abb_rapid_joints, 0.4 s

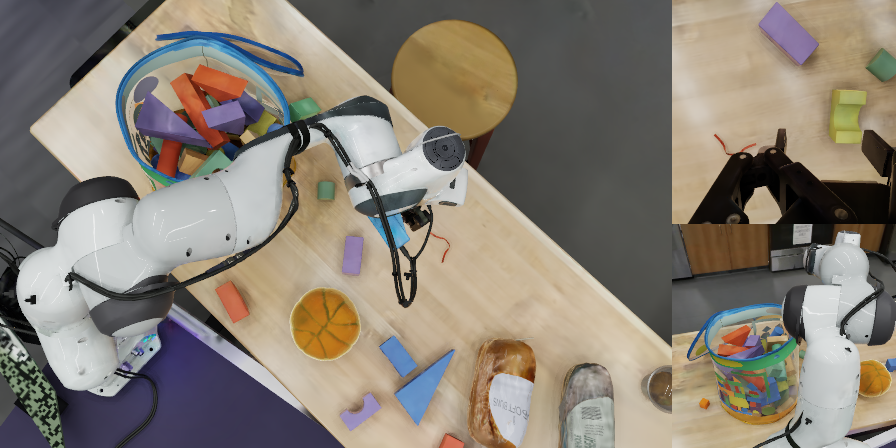R joints -31 18 -7 -99 3 108 -16, 360 485 132, -10 -12 -99, -92 38 5, 72. Camera 421 216 1436, -10 14 -99, 85 53 -1
MoveAbsJ [-31.1,17.6,-6.5,-98.6,3.0,108.4,-16.4], vmax, fine, tool0;
g_MoveTo 71.7;

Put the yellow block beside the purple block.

MoveAbsJ [-25.5,24.4,-5.1,-92.4,1.0,106.4,-6.3], vmax, fine, tool0;
